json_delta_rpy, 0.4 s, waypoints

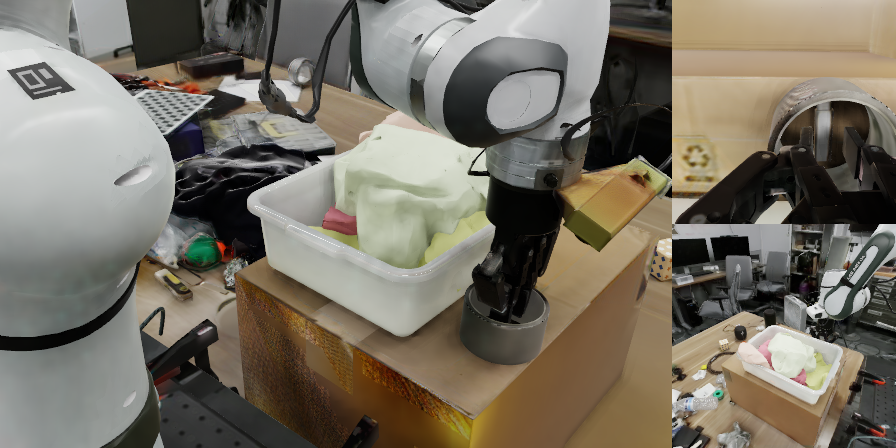R 420 -113 295, 0 0 -100, -100 0 0, 24. Camera -128 -355 727, 65 58 -49, 66 -75 0

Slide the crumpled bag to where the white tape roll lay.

{"arm": {"position": {"x": 3.0, "y": 18.3, "z": 133.0}, "rotation": {"roll": -0.2, "pitch": 0.3, "yaw": 0.0}}}
